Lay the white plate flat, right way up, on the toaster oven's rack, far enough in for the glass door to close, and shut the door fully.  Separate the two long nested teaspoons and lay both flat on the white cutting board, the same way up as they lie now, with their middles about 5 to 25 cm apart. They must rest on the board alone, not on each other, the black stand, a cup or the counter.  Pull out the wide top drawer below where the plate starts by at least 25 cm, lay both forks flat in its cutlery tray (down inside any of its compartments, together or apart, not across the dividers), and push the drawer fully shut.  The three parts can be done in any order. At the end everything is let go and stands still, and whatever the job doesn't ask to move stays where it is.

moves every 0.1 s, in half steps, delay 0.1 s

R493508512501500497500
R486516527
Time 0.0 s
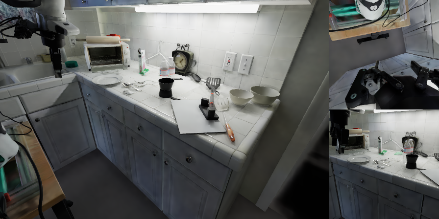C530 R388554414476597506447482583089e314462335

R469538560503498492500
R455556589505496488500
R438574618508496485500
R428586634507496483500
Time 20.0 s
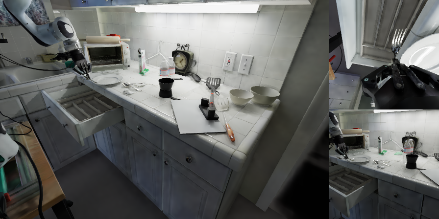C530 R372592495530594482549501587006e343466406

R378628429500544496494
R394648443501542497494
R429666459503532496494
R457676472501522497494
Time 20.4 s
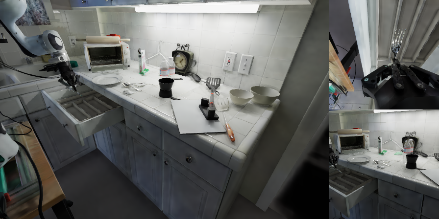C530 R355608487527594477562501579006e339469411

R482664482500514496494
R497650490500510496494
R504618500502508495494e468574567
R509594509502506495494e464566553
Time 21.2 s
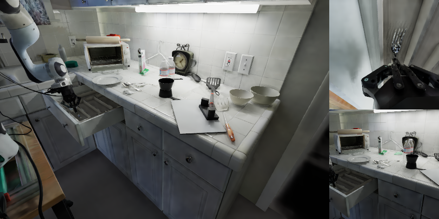C530 R350643484525594475567502574006e334487428

R511504504
R510498502
R507498501
R506500499
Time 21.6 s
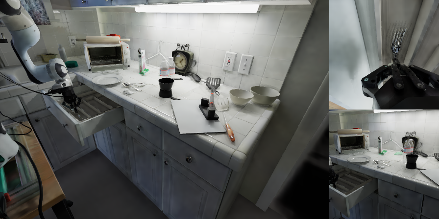C530 R351644484525594476567501574006e333488429

R505500497
hold
hold
hold
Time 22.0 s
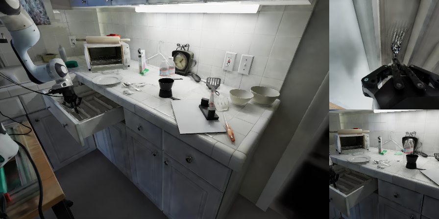C530 R351644484526593476567500574006e333488429

hold
hold
hold
hold
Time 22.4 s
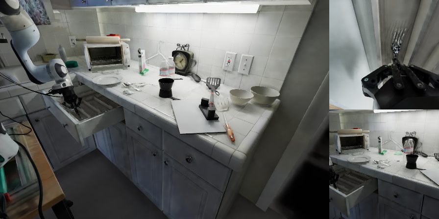C530 R351644484526593475568500574006e332488429

R500500500500500500524
R500498500500498500524
R500474500500494500523
R500448500501490502512
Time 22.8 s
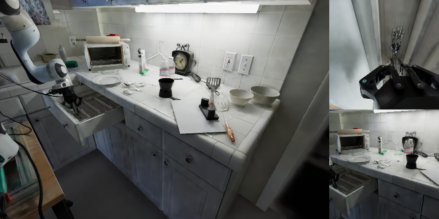C530 R351644484526593476568500573022e332488429

R502396499502482504500
R504348496500474504500e506396408
R522308491499466507500e518376382
R536284487497462508500
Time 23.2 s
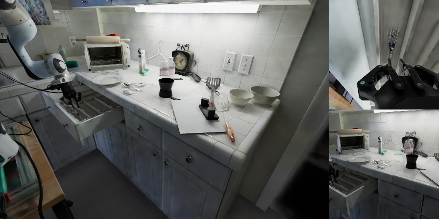C530 R351634487527594479563499577029e333482424

R564290486498462510500
R591302486498460510500
R622328489498460510500
R644350494497460508500
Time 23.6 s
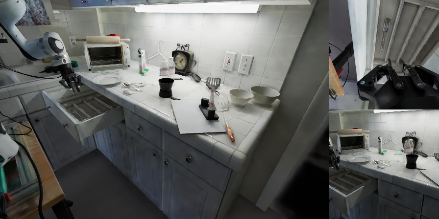C530 R362602490525596486548500588029e338467407

R661376501497460508500
R671394507496460506500
R678418517496460506500
R681438524496460506500
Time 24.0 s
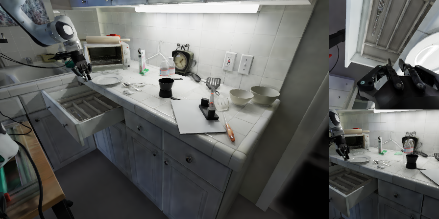C530 R384587492524597491534500594029e345462398

R684464530495460509500
R687484535495460509500
R691504544495460509500
R694516549497462508500
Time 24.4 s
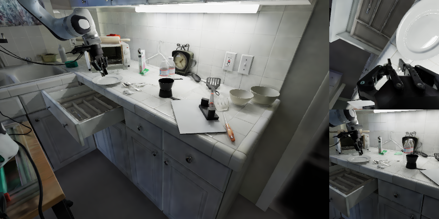C530 R411580494522598496518501598029e351464400

R696520555497462508500
R698522558499462507500
R697520561500460509500
R692520559498460510500
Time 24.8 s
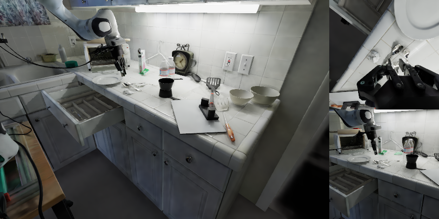C530 R440581499519598500502500600029e362472409

R671534554496464511500
R652550550498466510500
R606572544497476508500
R569586535499482507500
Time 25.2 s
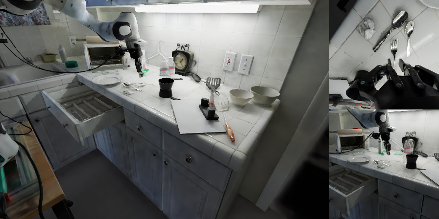C530 R467586504516599503486500599029e376488417

R536576527498488505500
R517558521498492505500
R510528515500494504500
R508508512502494504500
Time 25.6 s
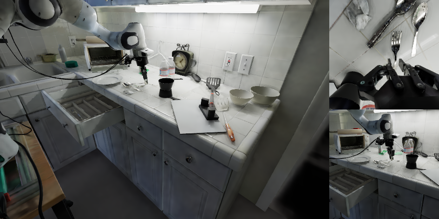C530 R470597507515599502483501599029e382497421

R507498505502494504500
R507494501502494504500
R506496499500494504500
R504498500500496504500
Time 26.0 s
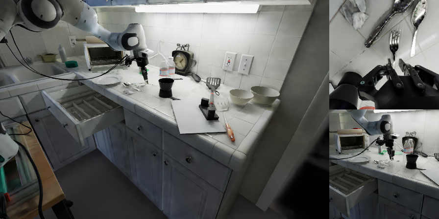C530 R471597508515599502482501598029e382499422

hold
hold
hold
hold
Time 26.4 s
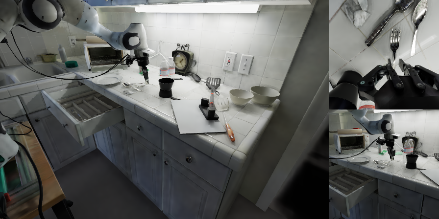C530 R471597507514599503481500598029e383500421

hold
hold
hold
hold
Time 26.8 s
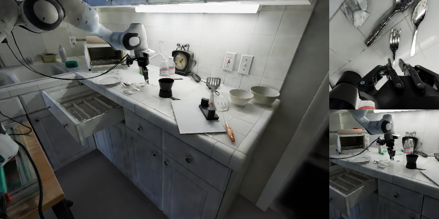C530 R471597508513599502481500598029e384500422

hold
R501510497
R502518499
R502524499
R503524501
R504518503
R504510504
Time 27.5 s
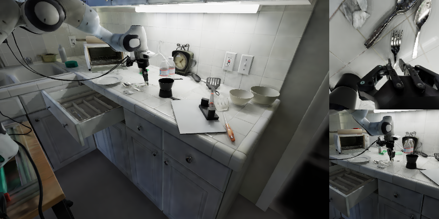C530 R471600507513599501481501598029e384501422

R505502506504500498470
R507500505504500498470
R507498505503500496474
R507500505503500496485
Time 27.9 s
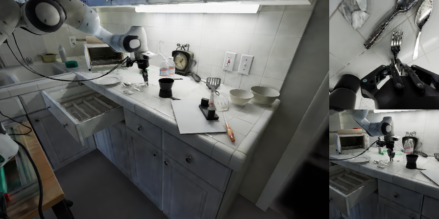C530 R471601507512599501481501598011e384502422

R504502504503500496493
R504502503502500499493
R502482499502500499493
R499462498
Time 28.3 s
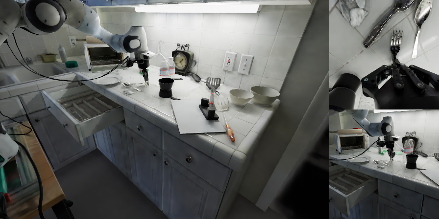C530 R471600508513599502481500598007e384502422

R499444498
R496430497
R494434492
R489446487
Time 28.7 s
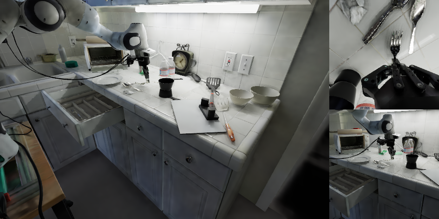C530 R473594510515599505481498598007e384500421

R488464486
R488478486495500503493
R488486486495500503493
R490490485495500503493
